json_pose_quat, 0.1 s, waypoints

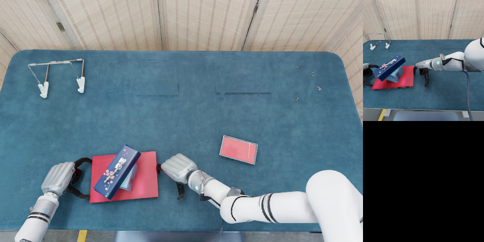R 328 26 24, -53 42 -74, 75 64 -18, 104, tips -23 69 135, -35 161 136, -34 87 88, -48 86 75, -63 84 62. L 347 300 14, 3 -70 -71, 100 6 -1, 105, tips 13 72 134, 26 168 135, 35 91 91, 42 91 65, 60 93 55. Camera 202 -11 863, 39 0 -92, 0 -100 1
{"right": {"position": [0.328, 0.026, 0.024], "rotation": [0.352, -0.420, -0.833, -0.073], "gripper": 0.104, "thumb": [-0.023, 0.069, 0.135], "index": [-0.035, 0.161, 0.136], "middle": [-0.034, 0.087, 0.088], "ring": [-0.048, 0.086, 0.075], "little": [-0.063, 0.084, 0.062]}, "left": {"position": [0.347, 0.300, 0.014], "rotation": [0.272, 0.633, 0.675, -0.263], "gripper": 0.105, "thumb": [0.013, 0.072, 0.134], "index": [0.026, 0.168, 0.135], "middle": [0.035, 0.091, 0.091], "ring": [0.042, 0.091, 0.065], "little": [0.060, 0.093, 0.055]}}

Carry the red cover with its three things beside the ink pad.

{"right": {"position": [0.319, 0.037, 0.036], "rotation": [0.362, -0.406, -0.835, -0.075], "index": [-0.035, 0.161, 0.135]}, "left": {"position": [0.345, 0.282, 0.023], "rotation": [0.278, 0.634, 0.667, -0.276]}}
